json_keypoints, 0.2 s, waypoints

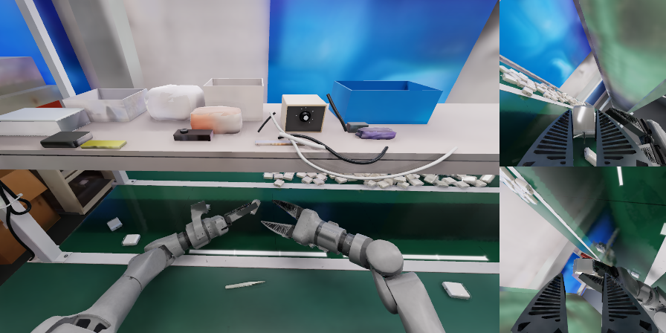R 548 -44 148, 66 73 -21, -70 47 -54, 71. L 598 25 131, 49 -86 12, -70 -31 64, 40. Base. Camera 50 24 658, 84 1 -54, 0 -100 -1
{"right": {"points": [469.0, -130.6, 172.9, 579.2, -65.0, 172.2, 516.1, -22.1, 123.3]}, "left": {"points": [539.0, 127.9, 116.2, 576.9, 15.2, 150.5, 619.3, 33.8, 111.9]}, "base": [0.0, 0.0, 0.000]}

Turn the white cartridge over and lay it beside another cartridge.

{"right": {"points": [469.3, -130.5, 173.1, 580.1, -65.4, 173.0, 516.1, -21.7, 123.3]}, "left": {"points": [539.2, 127.4, 117.3, 578.9, 15.5, 150.0, 617.5, 32.4, 114.9]}, "base": [-0.1, 0.1, 0.000]}
